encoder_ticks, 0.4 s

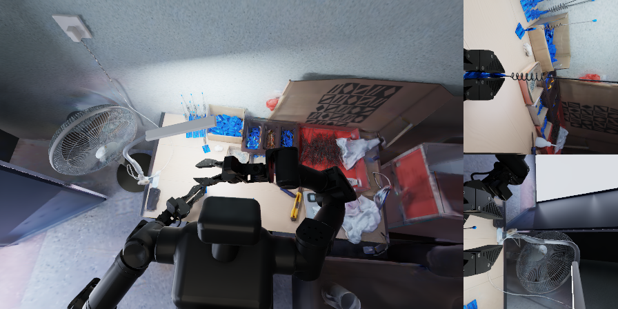R joints -47 -37 40 -144 -83 62 -2, 259 126 303, 3 89 -45, 100 -3 -1, 45. L joints 62 34 3 -133 12 -7 -13, 249 133 67, 75 -57 -34, -61 -80 0, 8. Camera 37 -10 1157, 34 1 -94, 6 -100 1
1518,1623,2498,404,1105,2756,2030,45,2748,2431,2079,536,2186,1967,1902,8

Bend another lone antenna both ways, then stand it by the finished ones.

1518,1623,2498,404,1105,2756,2031,45,2792,2425,2136,523,2222,1950,1901,0
